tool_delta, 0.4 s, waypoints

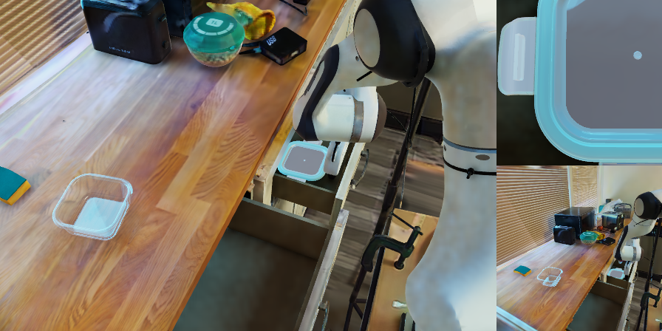R 226 891 766, 0 100 0, 39 0 92, 48. Camera 928, 0 75 66, 100 0 0

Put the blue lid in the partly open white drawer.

R503503500500500500490
